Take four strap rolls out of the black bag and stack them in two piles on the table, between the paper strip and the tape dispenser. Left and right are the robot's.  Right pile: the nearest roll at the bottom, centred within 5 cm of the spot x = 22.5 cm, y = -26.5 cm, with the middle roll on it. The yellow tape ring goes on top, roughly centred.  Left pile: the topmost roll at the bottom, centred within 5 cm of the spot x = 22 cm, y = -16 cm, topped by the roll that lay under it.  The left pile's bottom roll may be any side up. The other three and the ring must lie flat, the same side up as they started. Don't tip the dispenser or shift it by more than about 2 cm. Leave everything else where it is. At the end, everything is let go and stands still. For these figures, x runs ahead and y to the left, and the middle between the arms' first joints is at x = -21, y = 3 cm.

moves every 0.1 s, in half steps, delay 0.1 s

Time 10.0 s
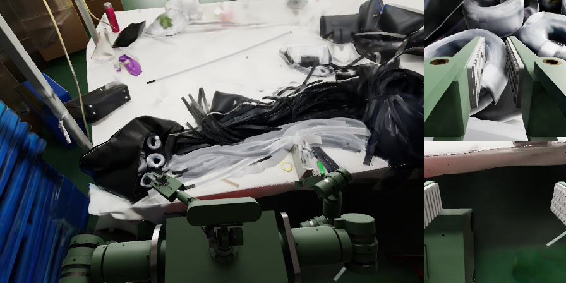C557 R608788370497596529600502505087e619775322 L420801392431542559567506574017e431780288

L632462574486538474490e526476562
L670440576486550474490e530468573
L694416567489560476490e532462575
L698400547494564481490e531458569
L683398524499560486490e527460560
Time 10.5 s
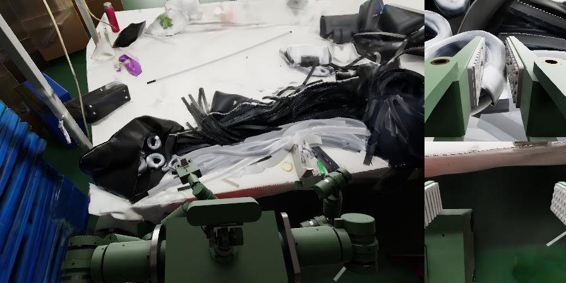C557 R608788370497596529600502505087e619775322 L457790408468562572591498542017e436774303

L647410507500550492490e522466546
L588442499501530496490e514478528
L533476499502512498490e504492509
L504496501
hold
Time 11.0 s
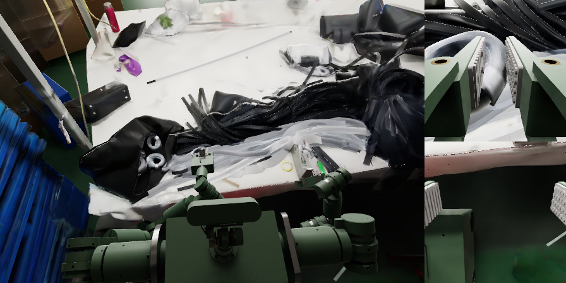C557 R608788370497596529600502505087e619775322 L489772410500563578599491507017e441767313

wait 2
L508502500500504502490e500500500
L533512503499514506490e501498504
L564526505496528511490e502494508
L593536503495540513490e503492512
L614548496495550513490e501490514
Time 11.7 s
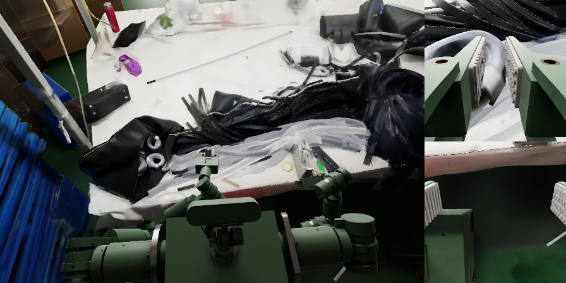C557 R608788370497596529600502505087e619775322 L499776411509565576600497491016e441766314

L628558487495558513490e501488516
L636566477495562513490e504486518
L638568464494564511490e505482522
L635566453495564505490e505482522
L627560446496560499490e503482522
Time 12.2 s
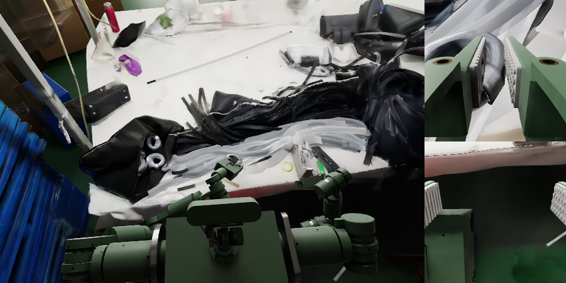C557 R608788370497596529600502505087e619775322 L532791405538571560581506442015e441763318

L613554445497556497490e503480522
L599542448498550492490e504480520
L584530455499540486490e504482518
L571520466499532484490e502484518
L557514478501524485490e503482516
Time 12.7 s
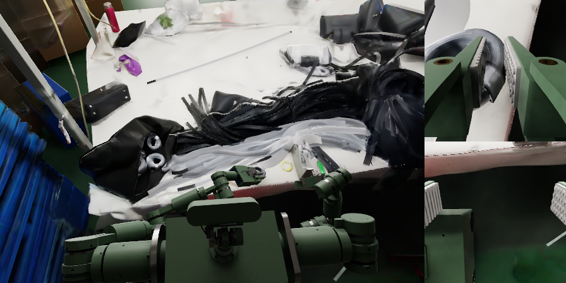C557 R608788370497596529600502505087e619775322 L564805390568567530540500408015e442758323

L545504488503518487490e503486514
L530502496504512489490e502488510
L519500502502506489487e499494506
L511500502501504494488e501496504
L504500501500500498488e500496502
